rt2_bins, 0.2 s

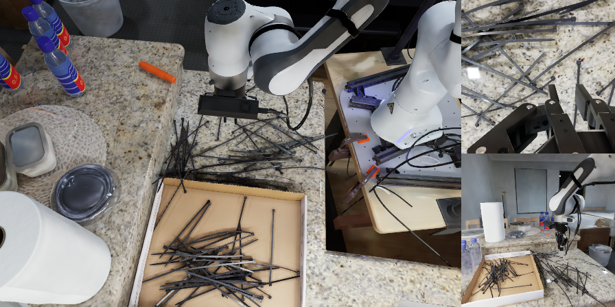R 535 9 119, 0 0 -100, 97 -24 0, 24. Camera 586 486 841, -5 -45 -89, -99 12 -1

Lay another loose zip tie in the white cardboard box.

0 131 112 127 128 128 128 186
